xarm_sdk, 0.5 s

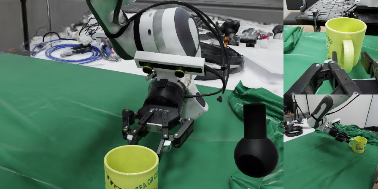R 436 -129 64, -96 -14 -25, -15 99 2, 46. Camera -152 -398 459, 83 39 -40, 42 -91 0
arm.set_servo_cartesian([436.4, -129.3, 64.0, 176.4, -75.5, -168.1])
arm.set_gripper_position(443)

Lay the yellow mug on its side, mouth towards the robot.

arm.set_servo_cartesian([431.1, -129.3, 55.9, 179.2, -74.2, -172.2])
arm.set_gripper_position(0)
